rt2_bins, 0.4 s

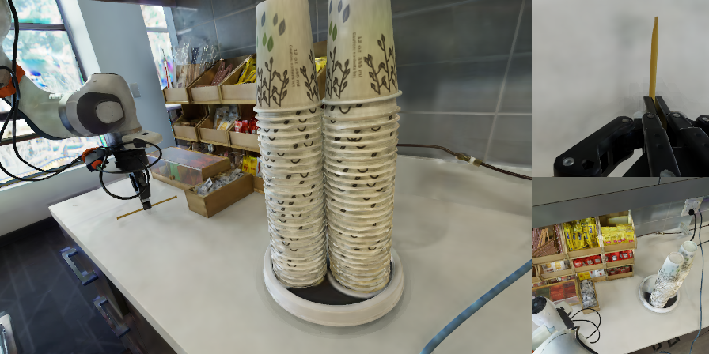R 443 213 23, 0 -1 -100, 20 98 -1, 6. Camera 201 -502 341, 67 64 -38, 65 -75 -11

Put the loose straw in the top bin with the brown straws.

0 125 113 152 128 128 128 239
